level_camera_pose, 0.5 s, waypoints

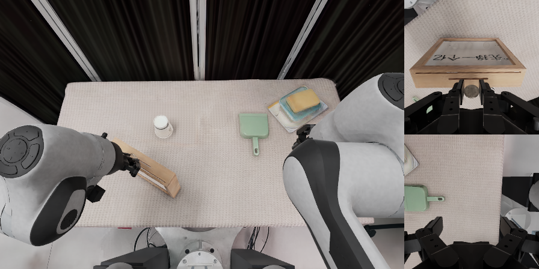R 240 561 146, -1 100 -1, -1 -1 -100, 85. L -194 601 172, 13 96 24, -86 -1 52, 22. Camera 873, 0 93 38, 100 0 0
R560640287499600499499499400085 L452650293513596524414499552022

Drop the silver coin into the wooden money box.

L453650294515596525414500552000
